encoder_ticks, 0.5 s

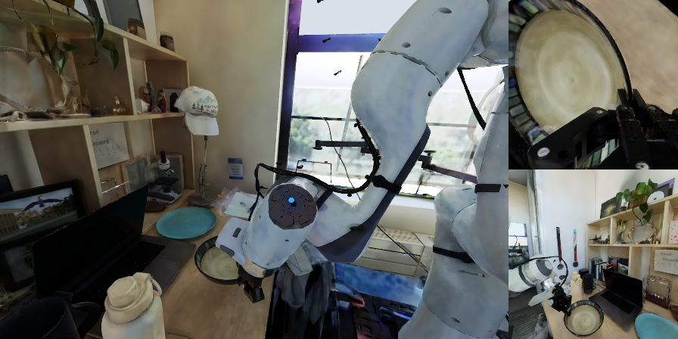R joints -6 -1 15 -152 -66 152 27, 454 31 117, 32 -38 -87, -56 66 -50, 8. Camera 328 420 546, 25 -92 -31, -96 -27 4
1982,2037,2219,317,1296,3776,2357,8

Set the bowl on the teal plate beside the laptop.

1960,2068,2207,348,1278,3786,2341,0
